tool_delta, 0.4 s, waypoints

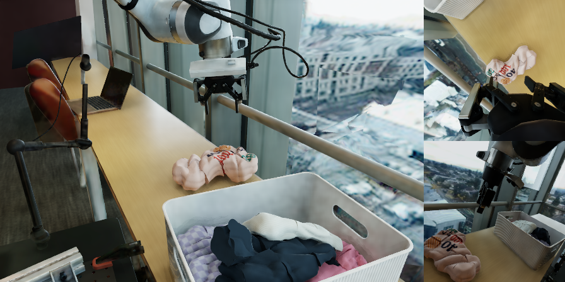R 30 272 858, 10 98 17, -99 9 10, 81. Camera 527, 0 39 92, 100 0 0

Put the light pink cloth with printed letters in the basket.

R392536519504495491499
